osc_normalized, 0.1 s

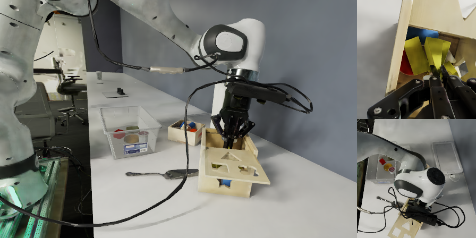R 574 -265 113, -19 -11 -98, -92 35 14, 7. Camera 217 -640 351, 43 85 -31, 90 -44 4

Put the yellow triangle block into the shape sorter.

[0.000, -0.004, 0.000, -0.001, -0.006, 0.000, 0.58]
